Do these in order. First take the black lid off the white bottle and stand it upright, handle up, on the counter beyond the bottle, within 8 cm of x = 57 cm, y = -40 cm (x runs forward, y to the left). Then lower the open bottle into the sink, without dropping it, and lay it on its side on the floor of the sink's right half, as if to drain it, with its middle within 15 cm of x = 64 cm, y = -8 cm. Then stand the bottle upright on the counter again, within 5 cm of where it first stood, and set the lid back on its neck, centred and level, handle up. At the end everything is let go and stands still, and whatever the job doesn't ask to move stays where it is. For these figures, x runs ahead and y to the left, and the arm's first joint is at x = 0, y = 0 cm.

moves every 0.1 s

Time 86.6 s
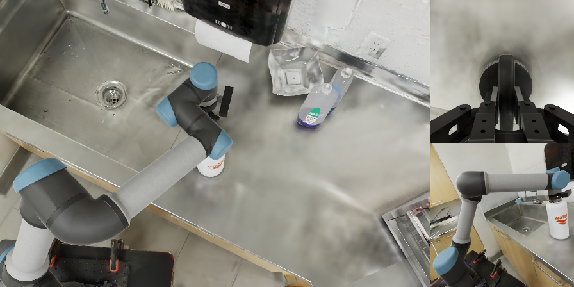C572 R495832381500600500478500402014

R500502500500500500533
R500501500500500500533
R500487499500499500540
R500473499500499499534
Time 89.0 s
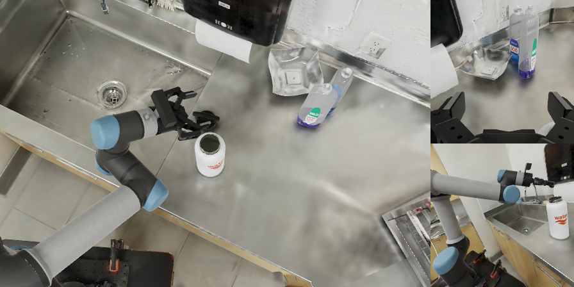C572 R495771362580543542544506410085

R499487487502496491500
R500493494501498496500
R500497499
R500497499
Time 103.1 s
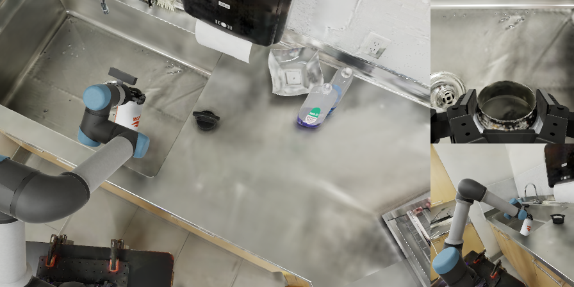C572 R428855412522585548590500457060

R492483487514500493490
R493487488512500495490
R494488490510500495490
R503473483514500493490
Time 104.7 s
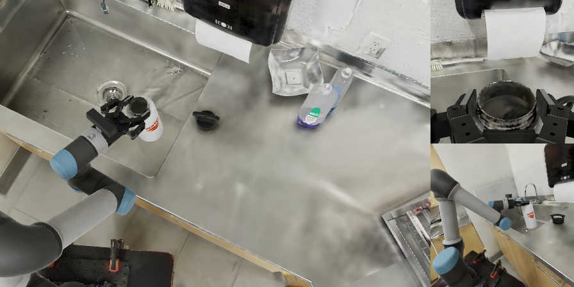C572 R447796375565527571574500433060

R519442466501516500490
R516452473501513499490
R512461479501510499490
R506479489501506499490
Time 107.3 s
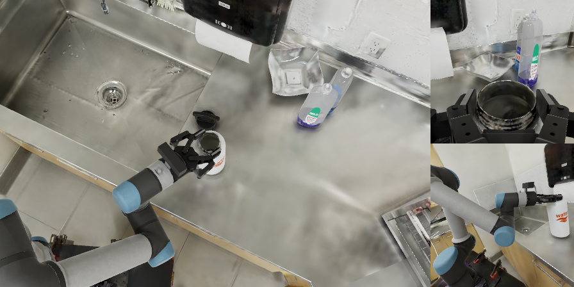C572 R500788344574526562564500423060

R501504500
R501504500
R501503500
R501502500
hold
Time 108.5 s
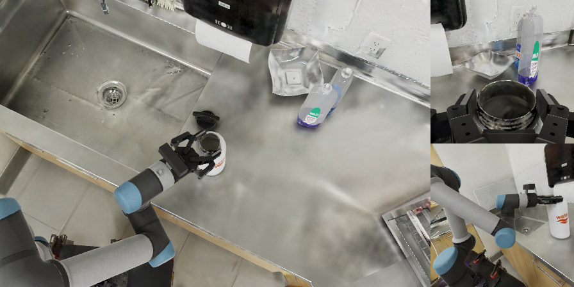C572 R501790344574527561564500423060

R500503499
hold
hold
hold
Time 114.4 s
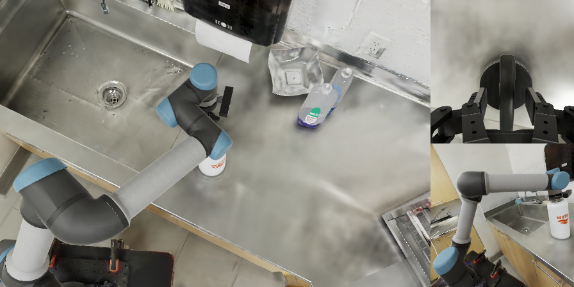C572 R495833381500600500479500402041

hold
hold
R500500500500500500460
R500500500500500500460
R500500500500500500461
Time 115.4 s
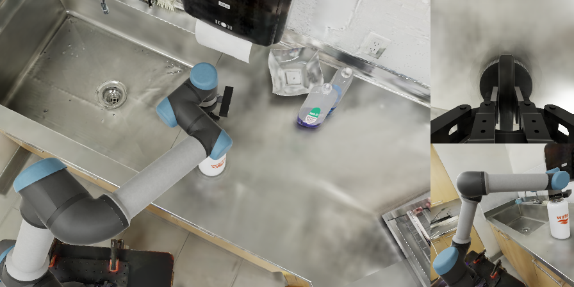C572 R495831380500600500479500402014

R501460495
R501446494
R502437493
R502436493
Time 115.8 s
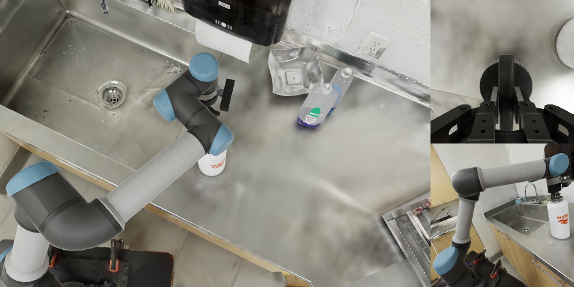C572 R495814378500600500479500402014

R502437493
R501436492
R501436492
R501436492
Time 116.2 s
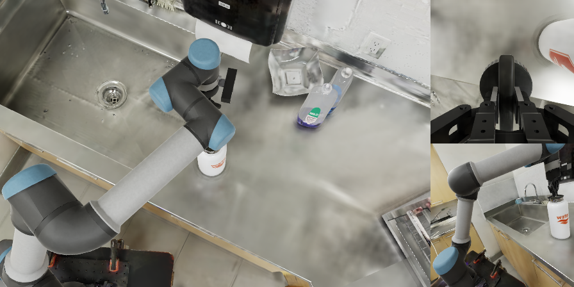C572 R495793376499600500479500402014

R501437490
R501437488
R503445475
R504452465
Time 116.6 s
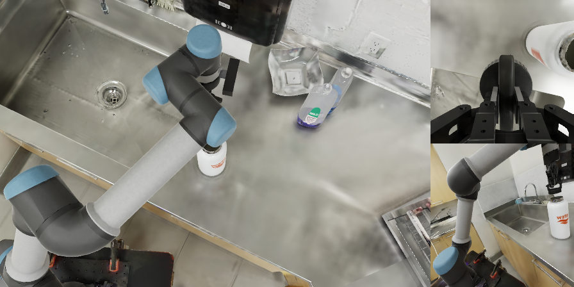C572 R496773370500600500479500402014

R504459455
R504459454
R503465459
R502471466
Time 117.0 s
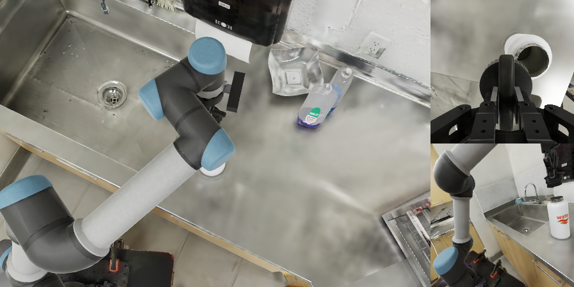C572 R498761355500600500479500402014

R500482481
R499490491
R499495499
R499495499
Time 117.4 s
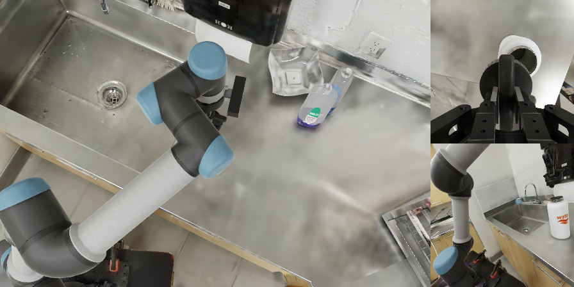C572 R498758351500600500479500402014

R499495499
R499497499
R499498499
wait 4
R501503496
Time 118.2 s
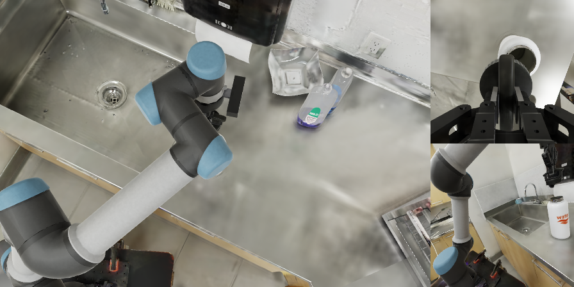C572 R498758351500600500479500402014

R502508492
R502509490
R502510490
R503510490
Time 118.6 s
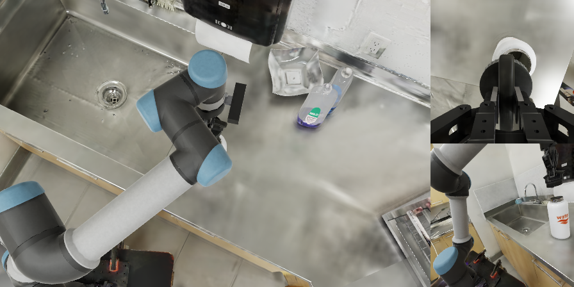C572 R499761348500600500479500402014

R503510490
R503510491
R502512492
R502511493
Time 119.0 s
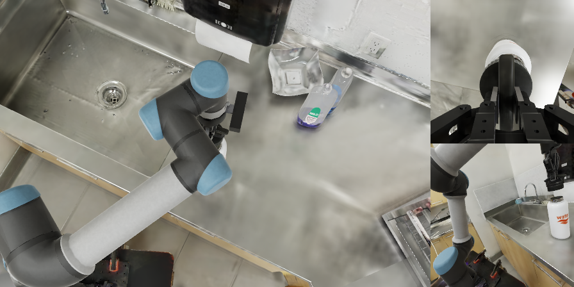C572 R500765344500600500479500402014

R501512495
R500514497
R500514499
R500514500
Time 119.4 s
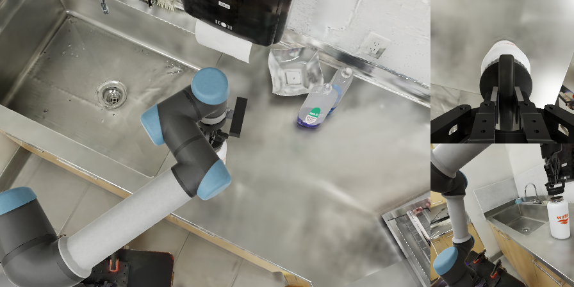C572 R500770343500600500479500402014

R500514500
R500514500
R500511500
R500510500
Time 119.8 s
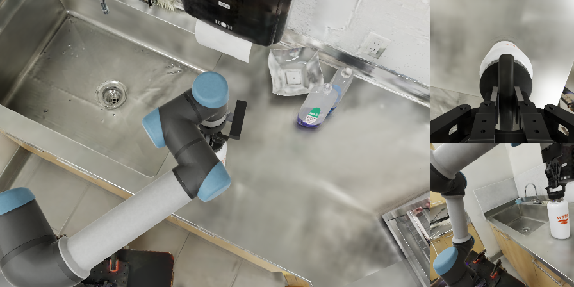C572 R500774343500600500479500402014

R500509500
R500509500
R500507500
R500506500
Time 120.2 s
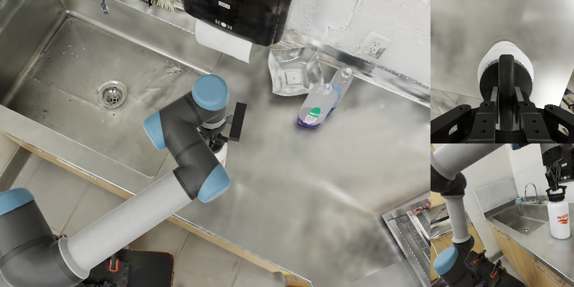C572 R500777343500600500479500402014

R500503500
hold
R500501500500500500537
R500501500500500500537
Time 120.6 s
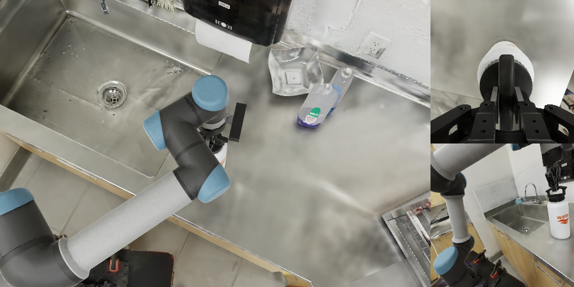C572 R500778343500600500479500402020

R500499500500500500540
R500497500500500500533
R500484500500500500538
R500472500500500500525
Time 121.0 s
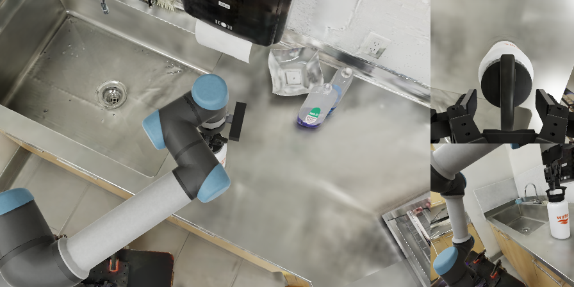C572 R500774343500600501479501402067

R500462500499500500524
R501461500499500501512
R501469501499500501508
R501477501
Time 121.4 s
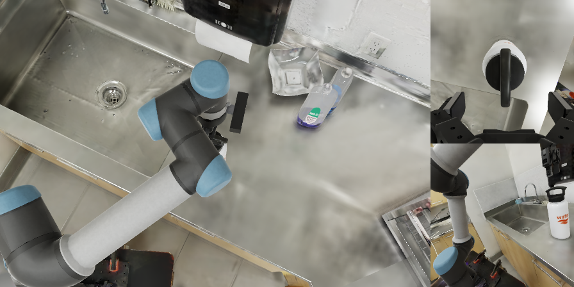C572 R500761343500600500479500402084

R501491501
R501497501
R501503501
R501503501
R501503501
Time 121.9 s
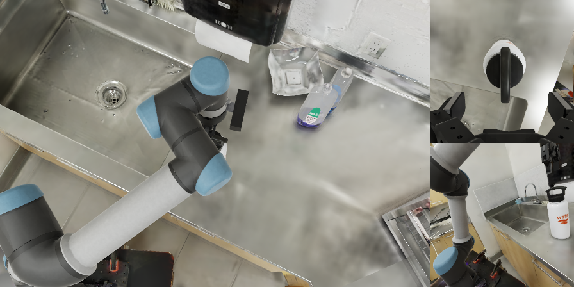C572 R500758343500600500479500402084

R501503501
R500502501
hold
hold
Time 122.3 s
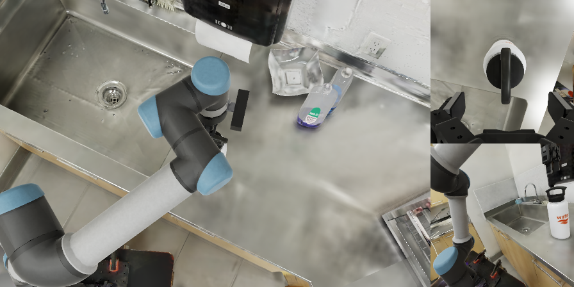C572 R500759343500600500479500402084

hold
hold
hold
hold
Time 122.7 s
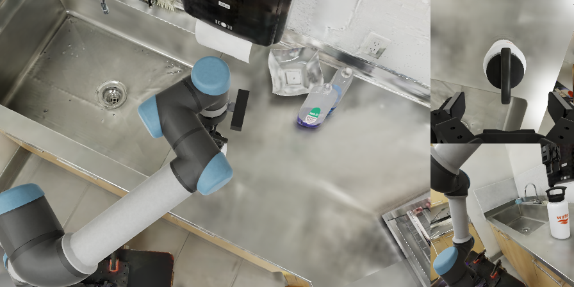C572 R500759343500600500479500402084

hold
hold
hold
hold
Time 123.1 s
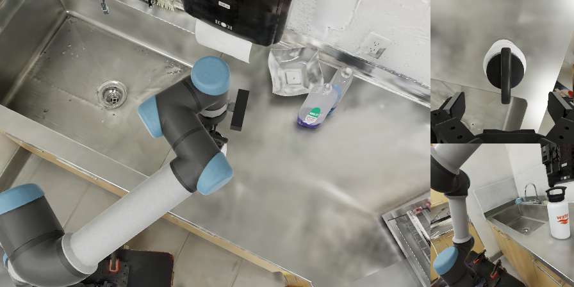C572 R500759343500600500479500402084

hold
hold
hold
hold
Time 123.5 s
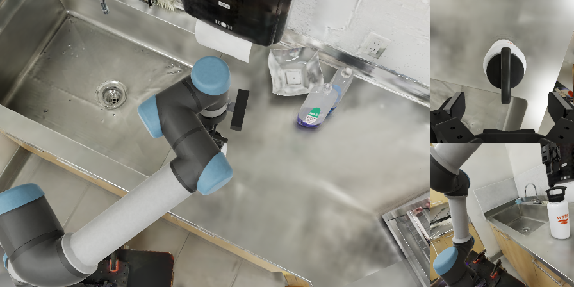C572 R500759343500600500479500402084

done
